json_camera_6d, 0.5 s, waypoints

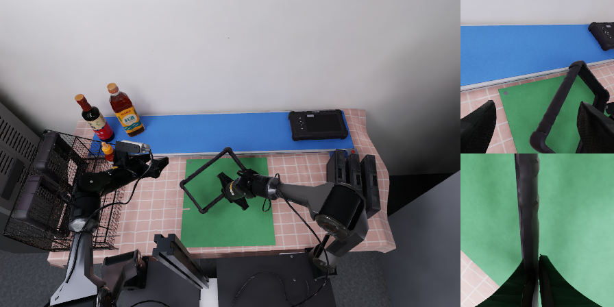R -11 142 946, -30 29 91, 62 78 -5, 5. L -223 18 807, 48 -29 83, 88 16 -45, 65. Camera 965, -2 -51 -86
{"right": {"position": [-0.011, 0.142, 0.946], "rotation": [0.727, -0.548, 0.414, 0.618, 0.785, -0.047], "gripper": 0.005}, "left": {"position": [-0.223, 0.018, 0.807], "rotation": [-0.001, -0.945, -0.327, 0.879, 0.155, -0.451], "gripper": 0.065}}

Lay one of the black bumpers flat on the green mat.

{"right": {"position": [0.034, 0.174, 0.939], "rotation": [0.864, -0.332, 0.379, 0.477, 0.782, -0.402], "gripper": 0.000}, "left": {"position": [-0.222, 0.018, 0.807], "rotation": [-0.001, -0.945, -0.327, 0.879, 0.155, -0.451], "gripper": 0.066}}
